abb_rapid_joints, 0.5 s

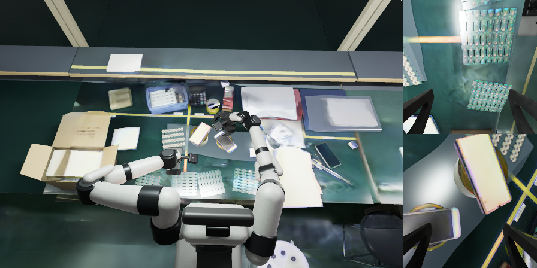R joints -29 10 -15 -67 -39 -30 -82, 553 -44 120, -2 53 -85, 80 52 31, 89. L joints -53 73 -74 -142 -7 58 -58, 308 175 182, 0 0 -100, -100 2 0, 89. Camera -93 33 1268, 47 2 -88, 1 -100 -1
T_ROB_R: MoveAbsJ [-28.9,9.7,-14.9,-66.8,-38.9,-29.9,-82.4], vmax, fine, tool0;
T_ROB_R: g_MoveTo 89.1;
T_ROB_L: MoveAbsJ [-53.5,73.0,-73.7,-141.5,-7.1,57.9,-58.3], vmax, fine, tool0;
T_ROB_L: g_MoveTo 89.5;

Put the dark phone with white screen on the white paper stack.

T_ROB_R: MoveAbsJ [-41.4,-2.2,-34.9,-55.0,-50.2,-23.4,-81.2], vmax, fine, tool0;
T_ROB_L: MoveAbsJ [-53.3,73.4,-73.9,-141.7,-7.1,57.8,-57.9], vmax, fine, tool0;
T_ROB_L: g_MoveTo 89.2;
